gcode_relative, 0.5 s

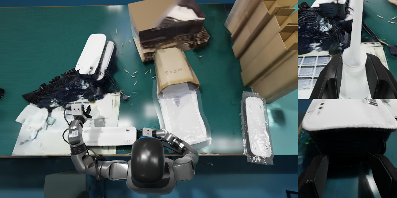R 194 77 34, -2 93 -36, 100 2 -1, 49. L 333 361 207, 90 -1 -44, -1 -100 1, 26. Camera 7 -2 1007, 42 1 -91, -1 -100 -1

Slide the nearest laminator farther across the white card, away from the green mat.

T1 G91 G1 X3.2 Y29.4 Z8.4 A-0.2 B1.7 C0.5 S49.5
T2 G91 G1 X0.0 Y0.0 Z0.0 A0.0 B0.0 C0.0 S0.0
